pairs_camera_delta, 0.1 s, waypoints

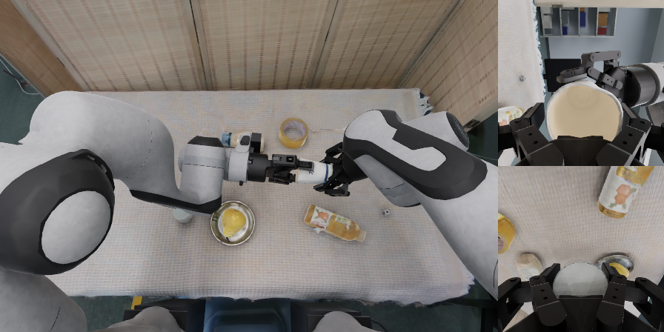R 189 28 738, -50 28 82, -13 91 -39, 52. L 153 19 723, 99 11 -5, -1 -39 -92, 85. Camera 879, 0 -39 -92

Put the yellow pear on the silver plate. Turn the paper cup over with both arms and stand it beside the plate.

R: position x=+0 y=-1 z=+0 rotation rx=+0.0 ry=-0.2 rz=+0.0 grip=+1 | L: position x=+3 y=-3 z=+0 rotation rx=-0.3 ry=-0.6 rz=+1.2 grip=+1
